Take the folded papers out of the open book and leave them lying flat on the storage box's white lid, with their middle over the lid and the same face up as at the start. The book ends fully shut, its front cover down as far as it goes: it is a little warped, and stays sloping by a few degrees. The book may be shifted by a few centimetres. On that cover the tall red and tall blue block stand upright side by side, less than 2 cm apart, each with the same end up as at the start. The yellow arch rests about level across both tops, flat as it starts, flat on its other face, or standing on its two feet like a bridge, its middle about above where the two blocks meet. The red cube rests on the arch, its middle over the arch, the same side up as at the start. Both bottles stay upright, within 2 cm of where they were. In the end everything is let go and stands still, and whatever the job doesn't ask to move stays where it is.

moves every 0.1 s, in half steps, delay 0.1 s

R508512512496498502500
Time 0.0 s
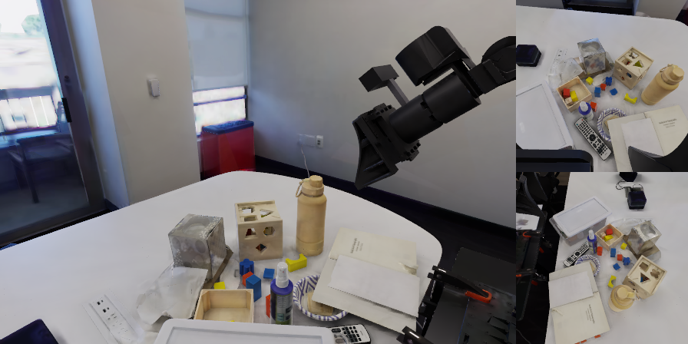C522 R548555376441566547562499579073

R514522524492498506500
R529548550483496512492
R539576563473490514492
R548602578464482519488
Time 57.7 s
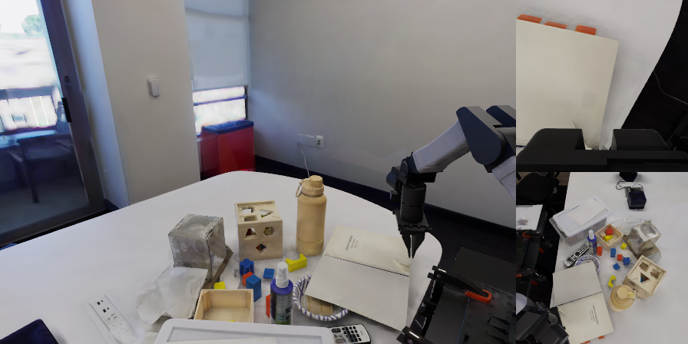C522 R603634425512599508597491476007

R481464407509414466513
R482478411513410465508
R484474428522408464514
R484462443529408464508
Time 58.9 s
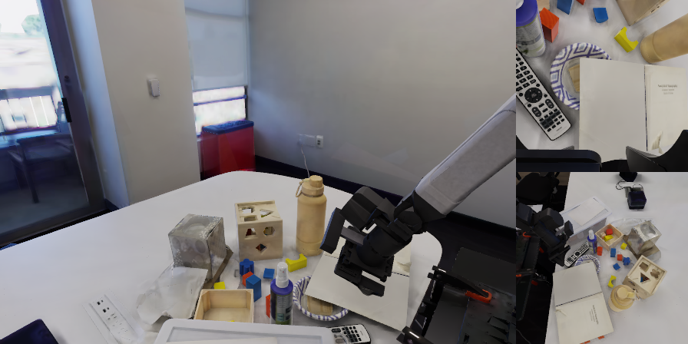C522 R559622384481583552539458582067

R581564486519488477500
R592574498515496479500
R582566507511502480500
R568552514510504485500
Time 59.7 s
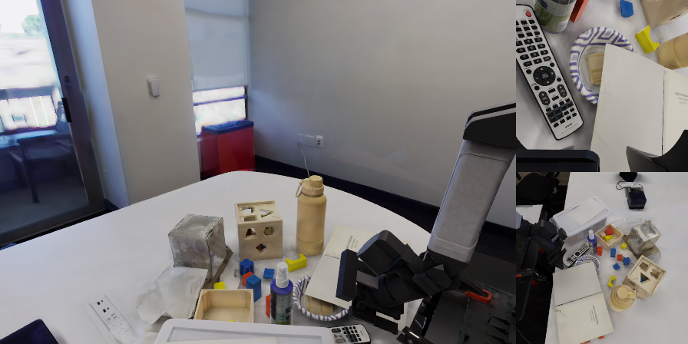C522 R563637381474578557529450582068

R560510502501506477500
R564512501499506476500
R567512497497508475500
R569514497496508473500
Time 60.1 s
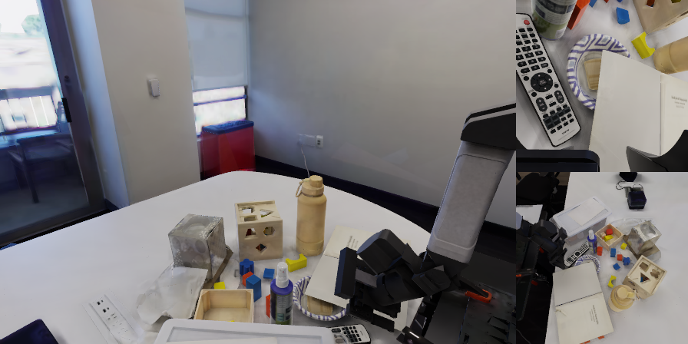C522 R562636382472576558530449581068

R565516493496508473500
R553514489496504476500
R537510489497502482500
R522506492498502490500
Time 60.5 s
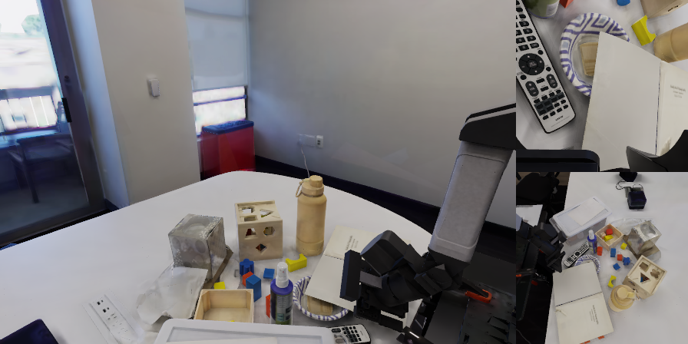C522 R569638382480579558528447580068

R510502498
hold
hold
R496498502
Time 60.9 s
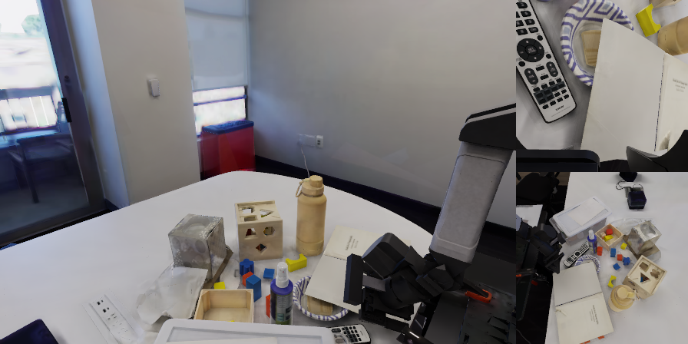C522 R571638381484580558526447581068

R494498501
R497500500
R497500500
R497498500
R494498501
R494498501
R496498502
R496498502
R496498502
R496498502
R496498502
R495510503
R495520506
R496534507
R497540510
R490538515
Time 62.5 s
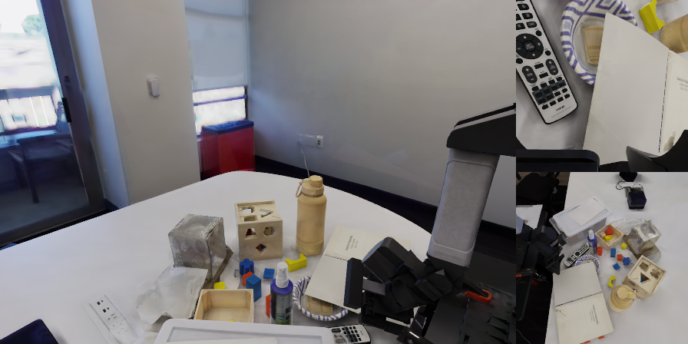C522 R572642381485580558526447581068

R484534520
R484524529503498505500
R489514532503496505500
R497506536503496503500
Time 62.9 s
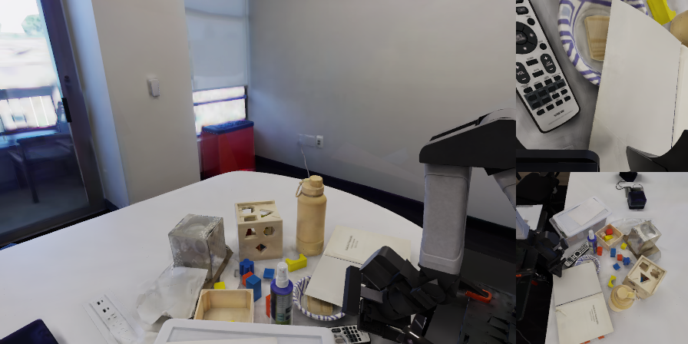C522 R572648383485581557528448581068

R501502534503494503500
R500490526502494501500
R499478517500494500500
R496464512498494499500
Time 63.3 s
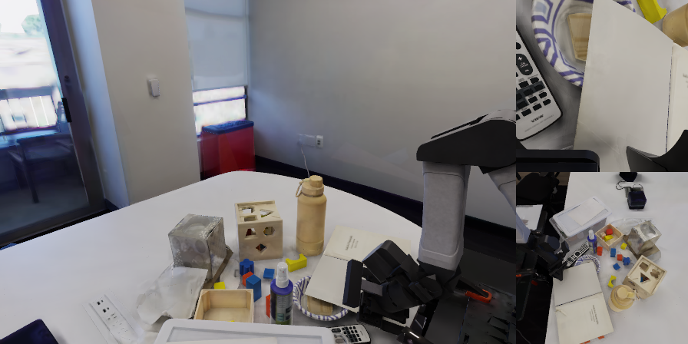C522 R574648388484580558529447580069

R497448510
R498440512504496498500
R503440513507498495500
R511440512508500494500
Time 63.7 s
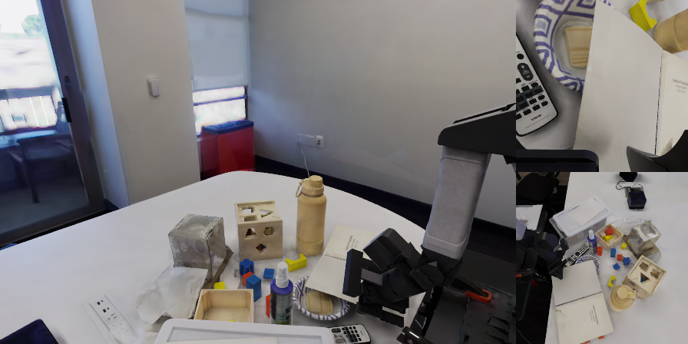C522 R572641389482579558529448580069

R518442510509504489500
R524440512510506488495
R527438514510506485495
R529442516509506486491
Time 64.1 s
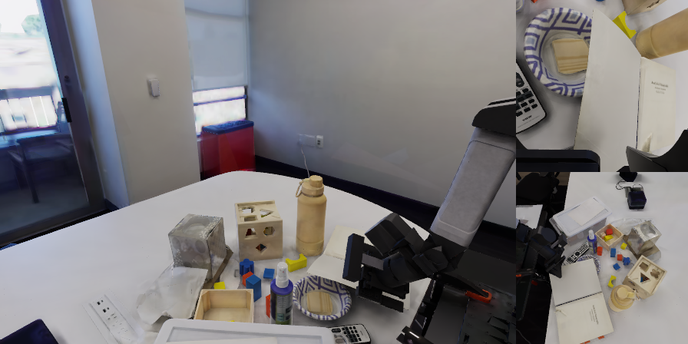C522 R572632391482576562530444577064

R527444517506506487500
R523456516503506490495
R517464514500504490500
R514478509500502490500
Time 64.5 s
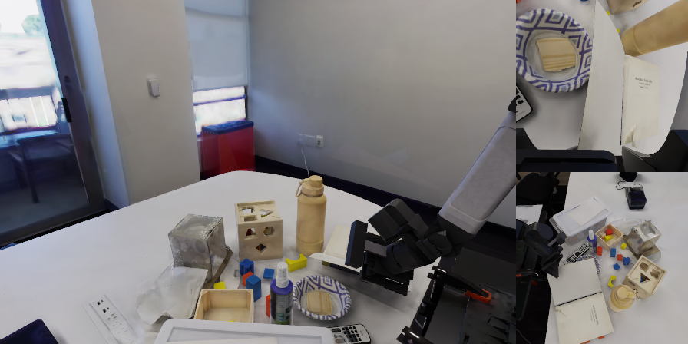C522 R575624393486575565531441574057

R510486503499500492500
R509490502501500493500
R506488505
R505486507
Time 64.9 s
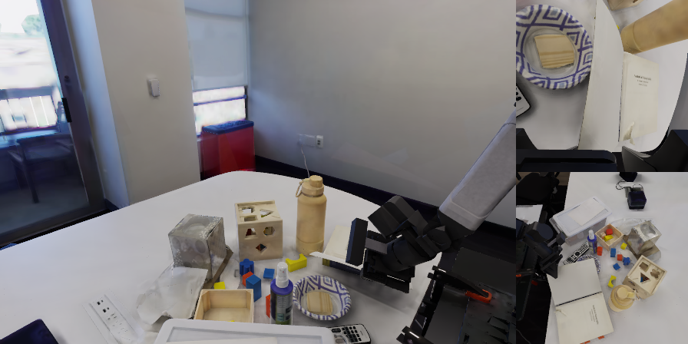C522 R576624393488576564531441575057

R505486507
R502488507
R499490507
R499496504
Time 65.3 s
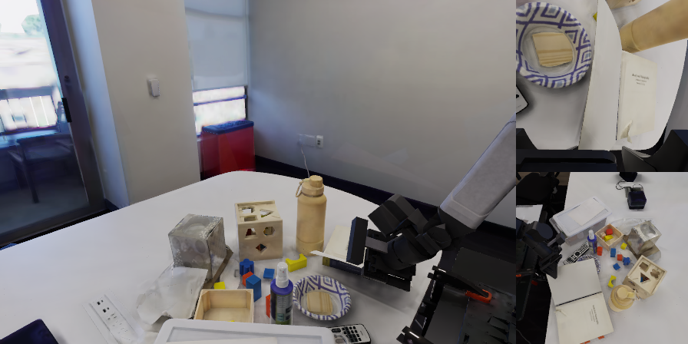C522 R576622394489575565530440574057

hold
hold
hold
R507486511499502502494
R511472522496504502494
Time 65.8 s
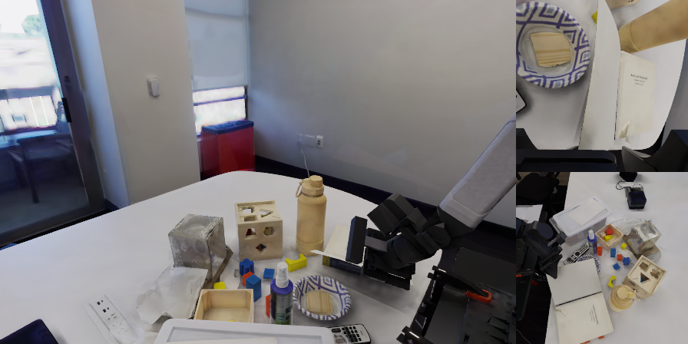C522 R576622394490575565529440574056

R521456540485506509486
R522450552472504516494
R526460550460500521486
R525476539450494526500
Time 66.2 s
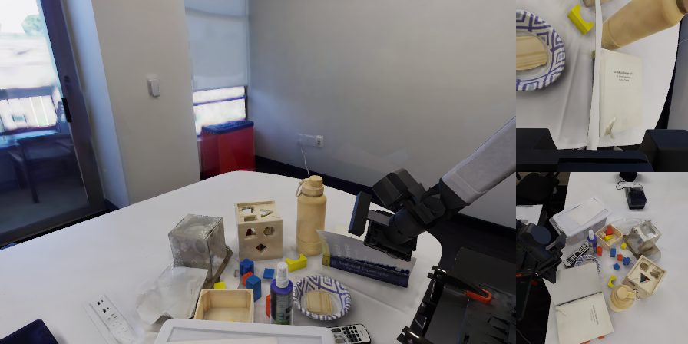C522 R581613405491576564539444573037

R519496521445488530488
R514512511444484534500
R506530502447482534491
R499538492451480532500
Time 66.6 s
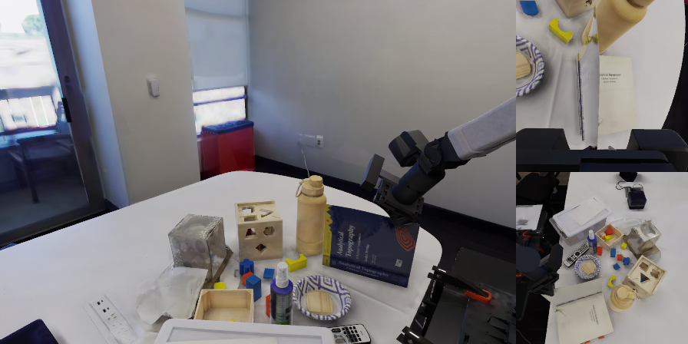C522 R588604417480583552548462579023

R491538480459482526500
R484532479468484520500
R478528477477486515500
R481526479483490512500
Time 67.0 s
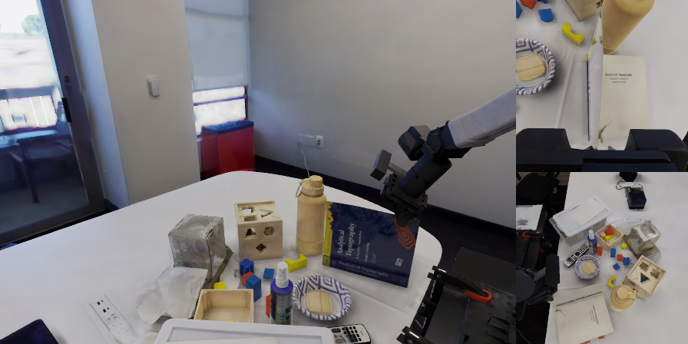C522 R590605419469587538547479586020

R484526482487492507500
R487524487488496506500
R488522490491496505500
R488522493491496505500
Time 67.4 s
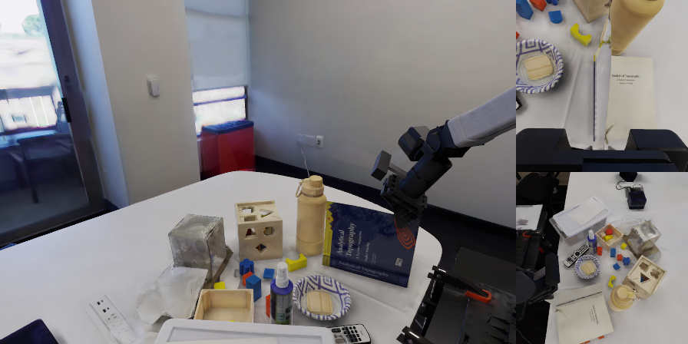C522 R589606417466588535545483588020

R491520492493498505500
R494512495
R497502497
hold
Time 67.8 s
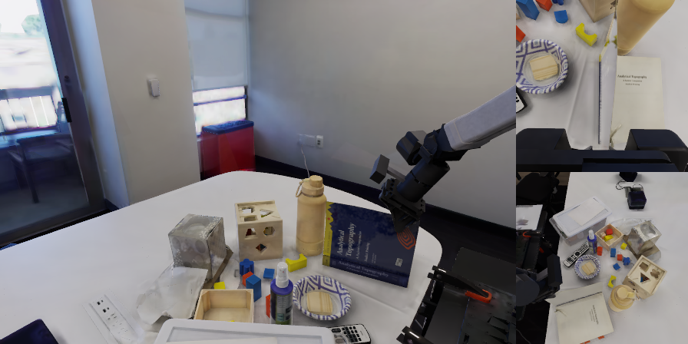C522 R588608416464588531544487589020

hold
hold
R507500511495500506500
R511502522489500514500
R518502538478500524500
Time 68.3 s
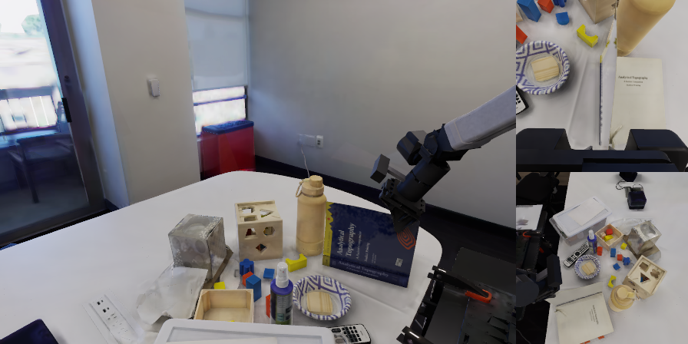C522 R588608417462588530545489589020

R521504543473498530500
R520506542468496536500
R516508534466494539500
R515514533470494537500
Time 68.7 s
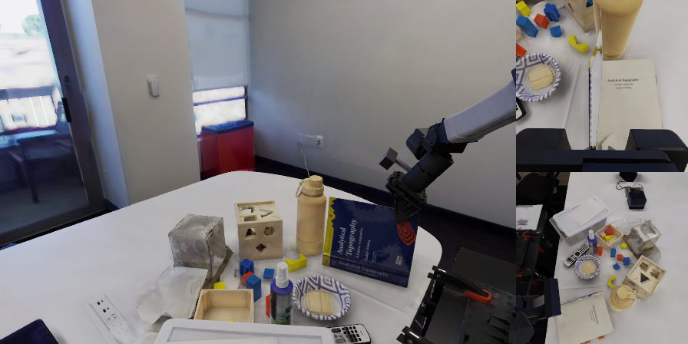C522 R594609428451584523548504588020

R513518534474494535500
R517524540482496532506
R520528548489498530506
R524542550496498527510
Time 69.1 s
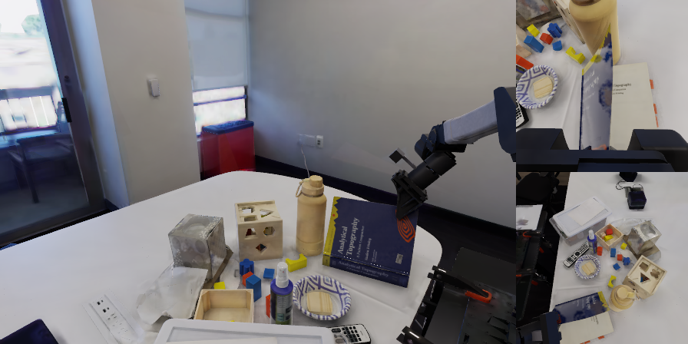C522 R599613439437576516546520586024

R525552554501500527507
R519566546504500524511
R514574540505500519507
R508576532503498513510
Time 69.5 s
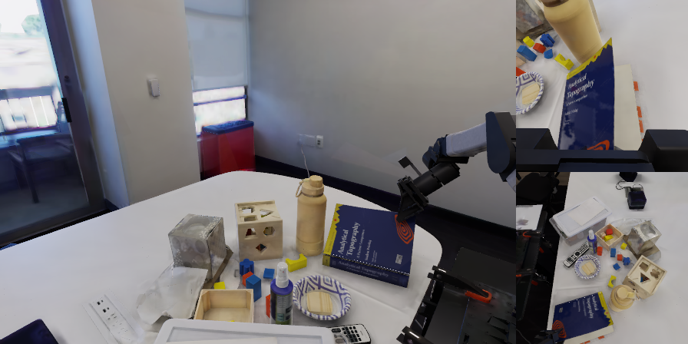C522 R604622448429568518546525585037

R503574534505496507505
R502564530505496504505
R502558520
R501542511
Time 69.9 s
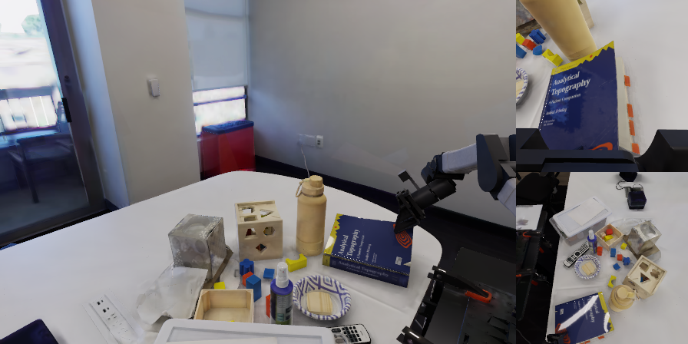C522 R606634453427566518544526586044

R501530506
R499518502
R498512499
R498508499
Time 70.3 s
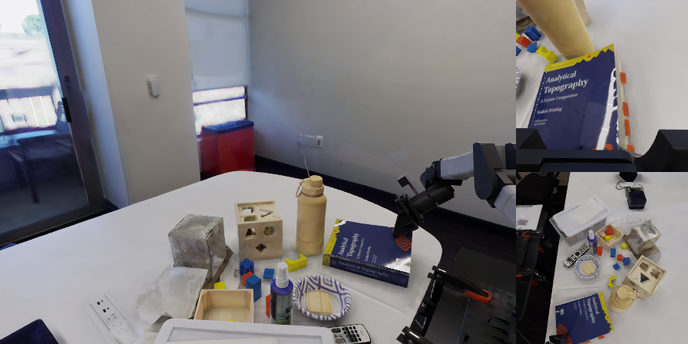C522 R606638454426565518544526586045

R498508499
R498508499
R498508499
R498508496
R498506496
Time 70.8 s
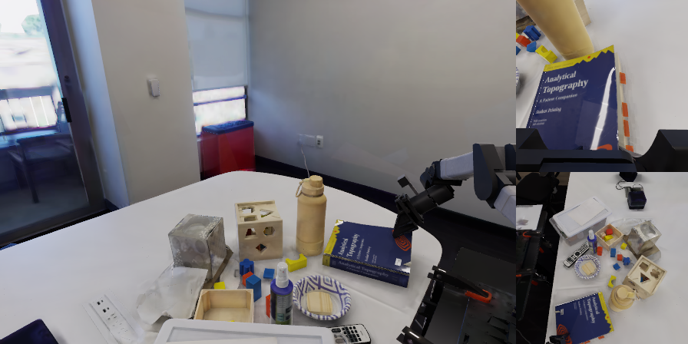C522 R606638455426565518544525586045

R498504496
R498502496
R498502496
R498500496
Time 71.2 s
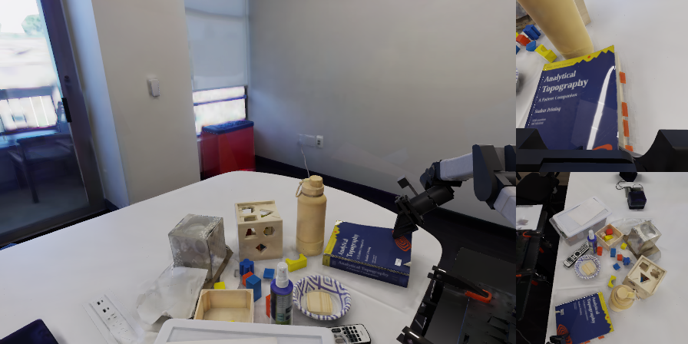C522 R606639455426565518543525587045

R498500496
R498500496
R498502496
R498502496
R498502496
R498502496
R498502496
R498502496
R498500496
R498502496
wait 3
R508498506499506502507
R516496518500512500507
R519474524500514500507
R524452530503514497500
R519410531505512497500
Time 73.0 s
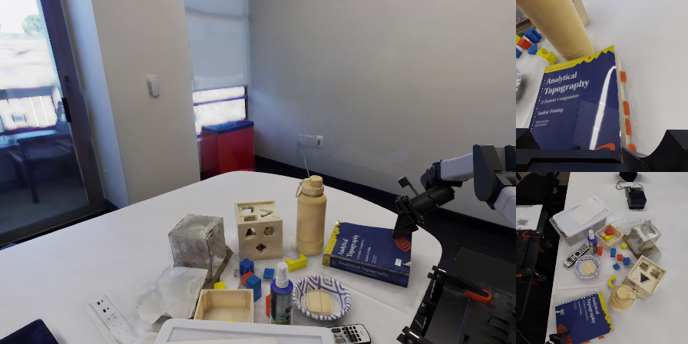C522 R606638454426564518546529584053

R512374530509510495500
R478368518511510493500
R445360507512512492500
R403384496514514489500
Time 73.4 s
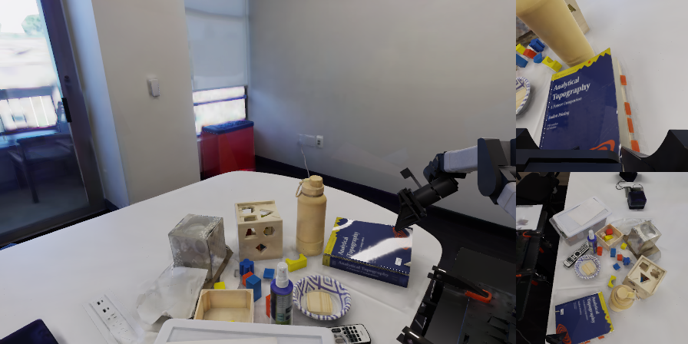C522 R606629452426564519549533580054

R362420496517514485500
R338450499521516484505
R334464501521520486505
R345464510525526485506
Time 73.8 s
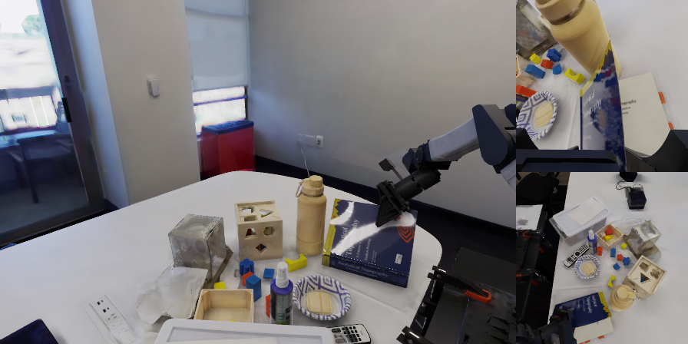C522 R585621443429568519553533578057

R339468498520530488500
R328484476513532490500
R324500457506534489500
R322518437499538492500
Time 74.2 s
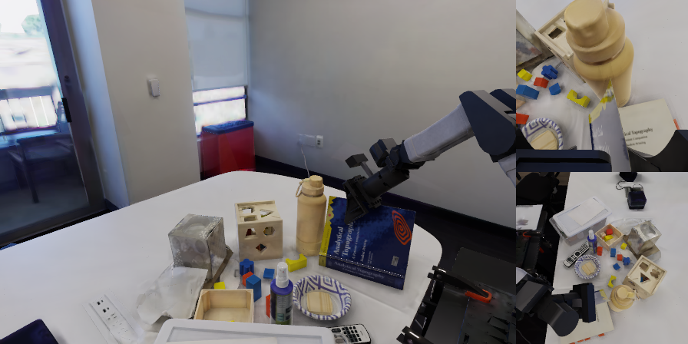C522 R562616441438571534563519575060

R321538421495540491500
R326556407492544488506
R500500500500500500506
R500500500500500500500
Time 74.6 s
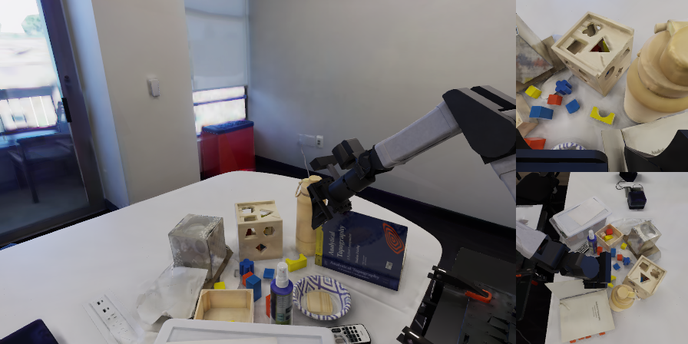C522 R539615431445573539570516569064

R526492516503492503500
R523486529508504499500
R500484518510500500500
R490484512509498502500
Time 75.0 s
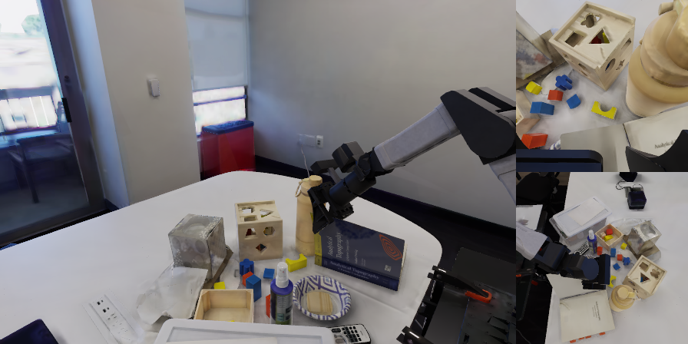C522 R542617431445575536570518569066

R489482514510498503500
R489482514512498502500
R489482514510498500500
R491484514509500502500
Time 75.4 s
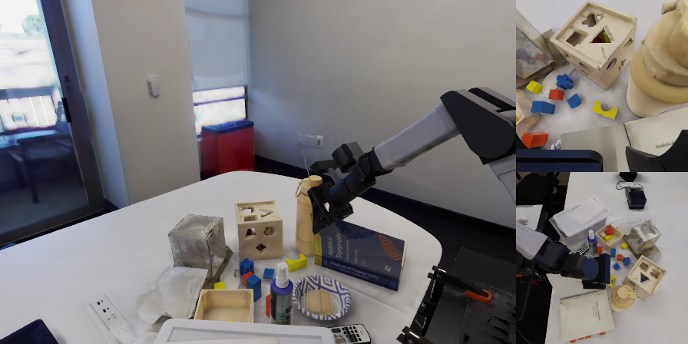C522 R542617431444575536570518569066

R495484516509502502500
R497484516509502502500
R500486513507502501500
R502490510
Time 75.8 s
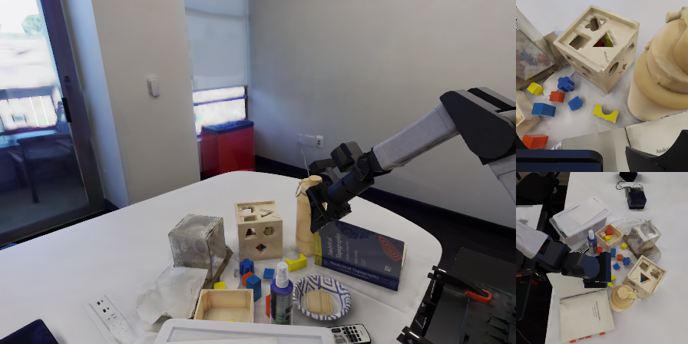C522 R541616432444574537569517570066

R502490507
R502492504
R500492503
R500492503
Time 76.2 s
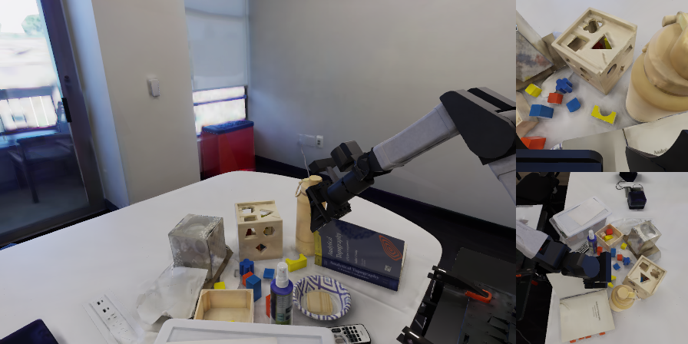C522 R541616432444573539569516570066

R511484496500502500505
R523478491500502500505
R538470482
R548468472500498497500
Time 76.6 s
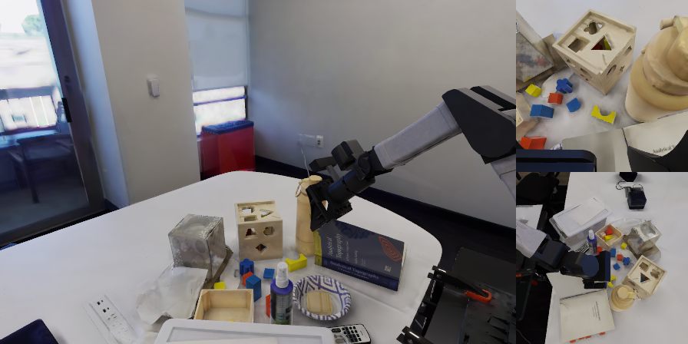C522 R541614432444573539569515570071

R566474473500494490487
R578484471501490483487
R587494466502486476482
R591500461501482470494
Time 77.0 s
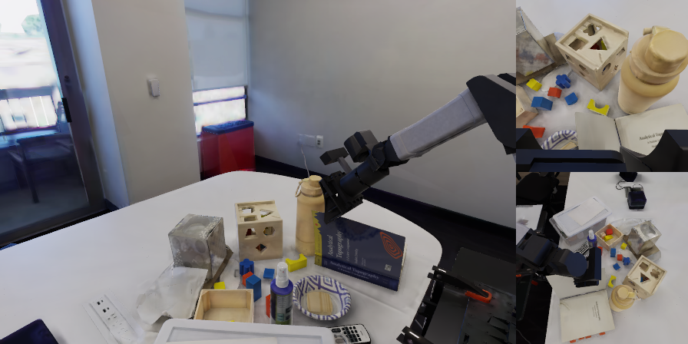C522 R549608429446573541568509573052

R593502459501482467480
R593502462502482466495
R584504463500484469485
R576504467500486472500
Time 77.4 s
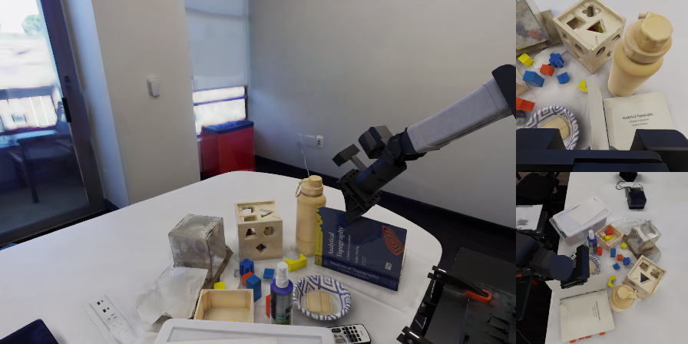C522 R561605426453578541562497578028

R561508472498490477491
R550510474495492481500
R535512479494496488484
R525512482494498492488
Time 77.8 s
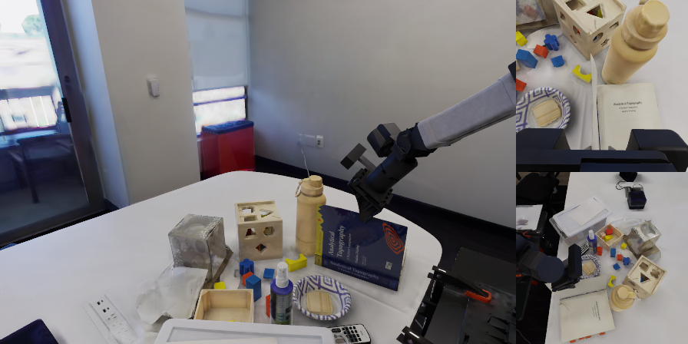C522 R568604424458582540557489581017

R520512482494500495488
R515510484493500496500
R515510484493500496500
R517510485494500495500
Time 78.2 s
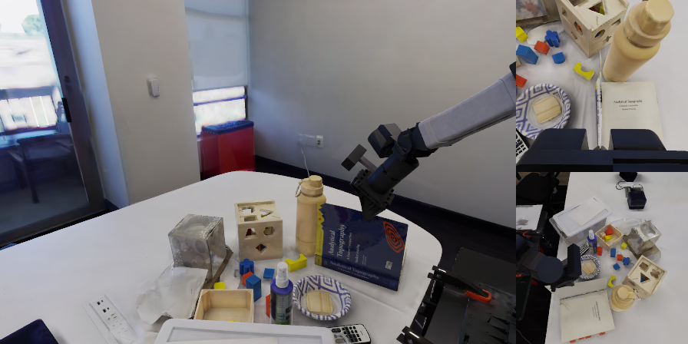C522 R569605423459582539556489582001

R525510482494498495500
R532510480495496496499
R540510476494494495499
R543510479495492496499
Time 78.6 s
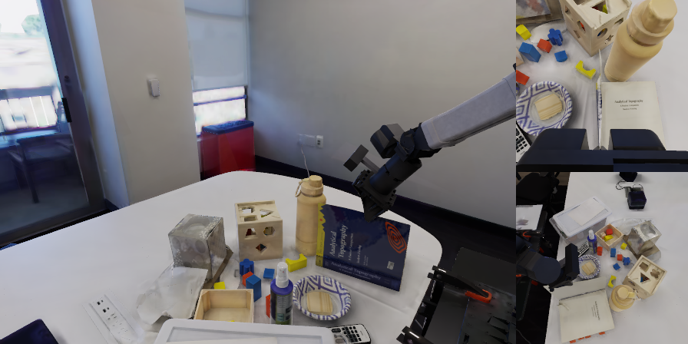C522 R570605421458582538554489583001

R539510480495492496499
R534510481497492495499
R525510485495496493499
R519510490495498493499
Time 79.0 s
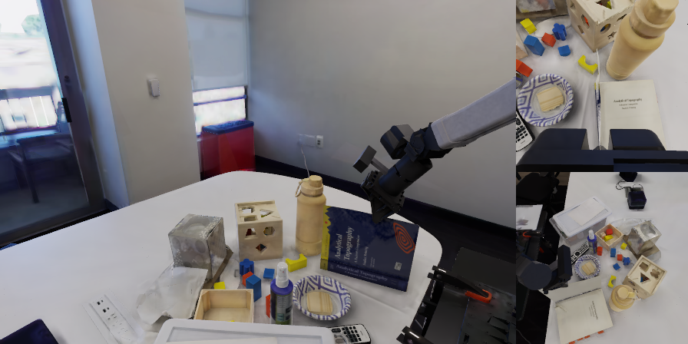C522 R574605420456582536551489585001

R518510491494500495499
R516508493494502495499
R516508493495502496499
R516508493494504495499
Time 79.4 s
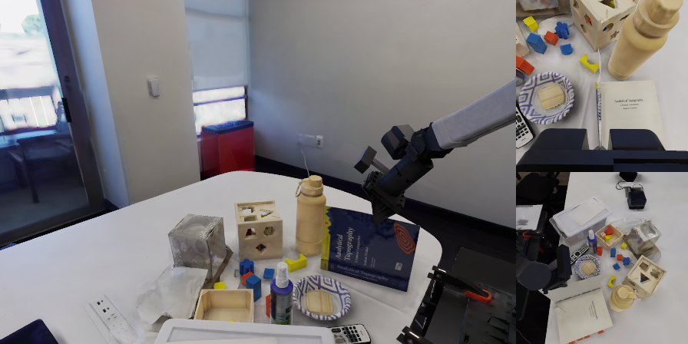C522 R574605419455582536549489586001

R516508493495504496499
R513508493497502495499
R512508494497502495499
R509508495497502495499
